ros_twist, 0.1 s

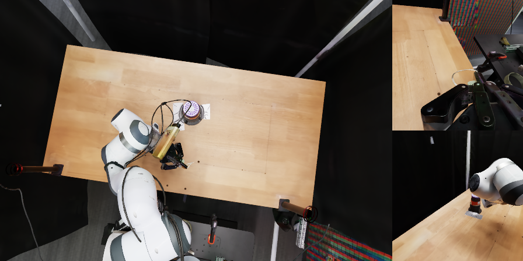R 427 95 158, -39 -76 -52, -92 31 23, 1. Camera 423 47 1582, 11 2 -99, 18 -98 0

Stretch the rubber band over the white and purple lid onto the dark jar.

twist: {linear: {x: 0.021, y: 0.021, z: 0.075}, angular: {x: -0.50, y: 0.39, z: 0.21}}
gripper: {position: 0.000}
